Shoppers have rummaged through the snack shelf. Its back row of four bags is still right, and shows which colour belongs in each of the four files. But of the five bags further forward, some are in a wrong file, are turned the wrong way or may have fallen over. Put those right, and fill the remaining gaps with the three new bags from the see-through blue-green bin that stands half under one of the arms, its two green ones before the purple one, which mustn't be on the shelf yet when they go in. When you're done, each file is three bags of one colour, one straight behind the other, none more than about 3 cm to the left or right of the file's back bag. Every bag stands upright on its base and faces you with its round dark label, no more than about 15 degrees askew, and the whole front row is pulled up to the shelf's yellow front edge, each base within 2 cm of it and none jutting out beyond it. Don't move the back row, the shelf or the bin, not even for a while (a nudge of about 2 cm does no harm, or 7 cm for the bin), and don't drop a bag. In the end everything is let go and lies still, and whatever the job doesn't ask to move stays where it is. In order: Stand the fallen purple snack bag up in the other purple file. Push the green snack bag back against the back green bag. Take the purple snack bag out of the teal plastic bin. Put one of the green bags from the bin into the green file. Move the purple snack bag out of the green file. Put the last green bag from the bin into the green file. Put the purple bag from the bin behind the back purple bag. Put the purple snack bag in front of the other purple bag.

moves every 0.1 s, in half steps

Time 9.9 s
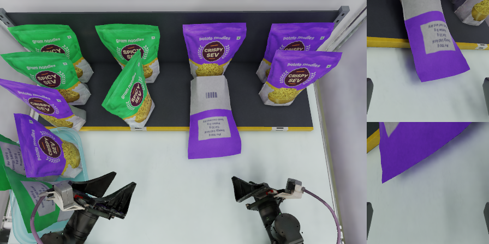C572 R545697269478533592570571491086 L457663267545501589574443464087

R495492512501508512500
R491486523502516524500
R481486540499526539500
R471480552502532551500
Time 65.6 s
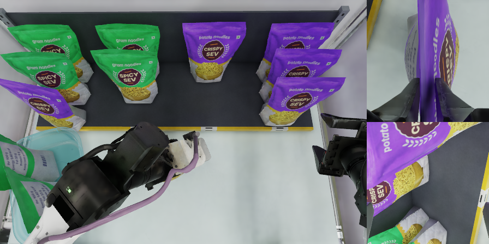C572 R584645292521569569500570429085 L494645273553580529533513406013

L685540455507580488490
L657540462507564488490
L634542467506552490490
L591548478502536493490
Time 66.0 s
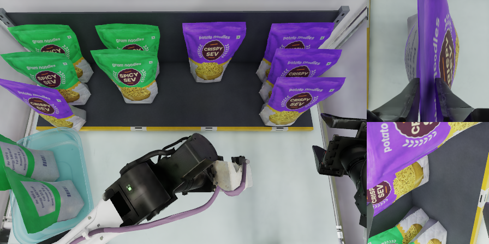C572 R584645292521569569500570429085 L514652269560578518508516402013

L559554488497524497490
L533554490494516499490
L515548484492514502490
L512526481494514499490
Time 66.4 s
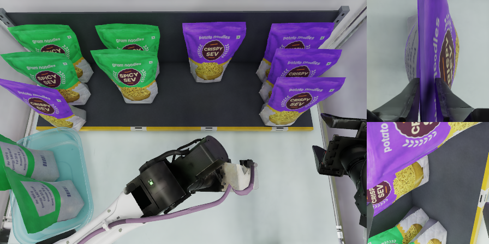C572 R584645292521569569500570429085 L517661270558580515504515401013

L512506481497514495490
L512494481497514495490
L509494479497512495490
L509494477497512495490
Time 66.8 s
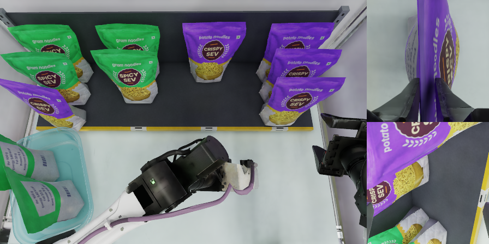C572 R584645292521569569500571429085 L518661270558580515504515401013

L509494477495512495490
L509494477495512495490
L507494480495510495490
L504496485497508497490
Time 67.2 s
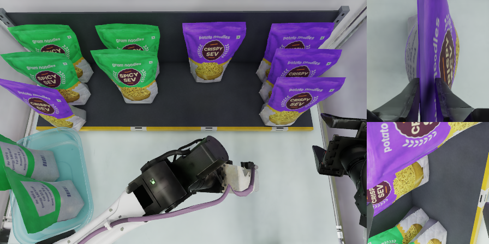C572 R584645292521569569500571429085 L519661268560579511501514401013

L502496489
L500496492
L499496496
hold
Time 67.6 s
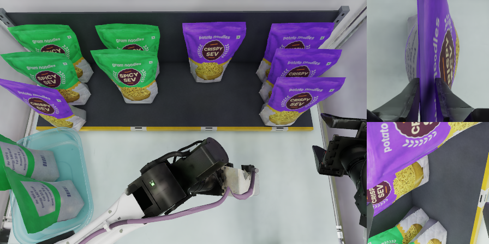C572 R584645292521569569500571429085 L519661267561579510499513401013

hold
hold
L501502504
L501502504
L501502504
L501502504
L501502504
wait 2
L501502504500498500540
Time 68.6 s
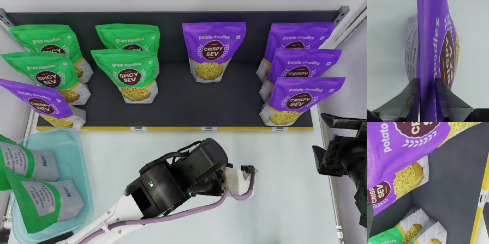C572 R584645292521569569500571429085 L519660267561578510499514401015

L499502506500498500540
L495500520497498497540
L482508529490500500537
L470498538489502497533
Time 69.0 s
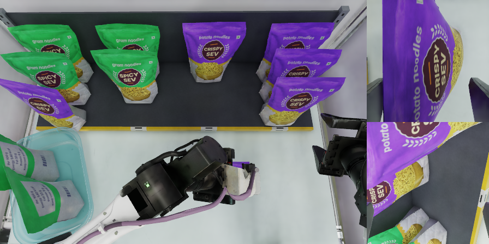C572 R584645292521569569500571429085 L521657269566574512499517401065

L463484542490502492521
L457468519498504490500
L456448490503508489500
L455450451504508491500
